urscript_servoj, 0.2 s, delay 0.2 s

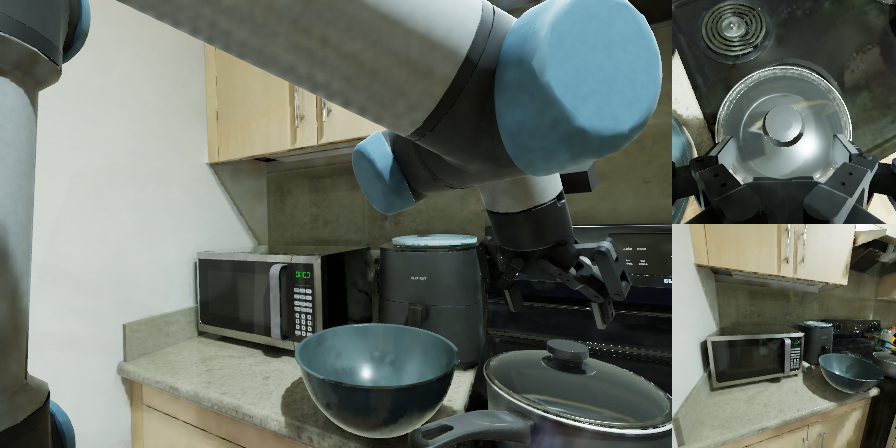R joints -236 -87 110 -139 -80 -21, 470 -384 195, 39 -26 -88, -55 -84 0, 85. Camera 5 -292 308, 92 38 0, 38 -92 -3
servoj([-4.1248, -1.5132, 1.9195, -2.4285, -1.3885, -0.3655])
rq_move(0)

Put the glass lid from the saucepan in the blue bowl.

servoj([-4.1167, -1.4607, 1.9148, -2.4771, -1.3919, -0.3577])
rq_move(69)
